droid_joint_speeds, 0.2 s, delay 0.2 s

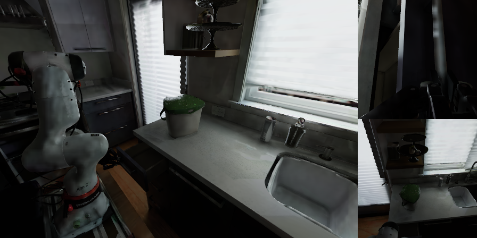R joints 68 17 14 -158 -58 104 70, 202 139 -77, 70 -62 -35, -46 -2 -89, 15. Camera 5 -587 541, 61 66 -44, 73 -68 -1

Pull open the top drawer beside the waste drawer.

[0.00, 0.00, 0.00, 0.01, 0.00, 0.00, -0.01, 0.94]
